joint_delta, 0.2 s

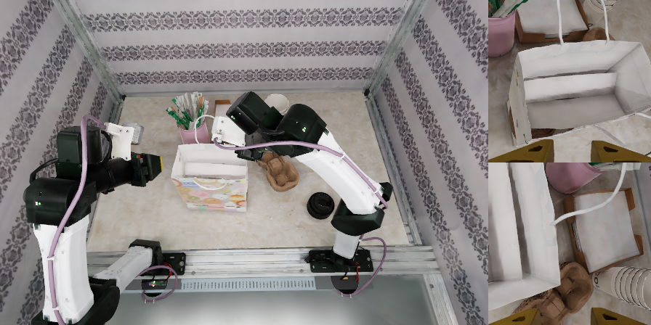R joints 59 104 139 -89 16 -28, 237 5 370, 53 34 -78, 85 -23 47, 25. L joints -8 57 100 -86 23 -6, 168 215 388, 62 -46 -64, -32 -89 34, 19. Camera -161 0 948, 50 1 -87, -1 -100 -1

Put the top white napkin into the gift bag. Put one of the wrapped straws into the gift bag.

done
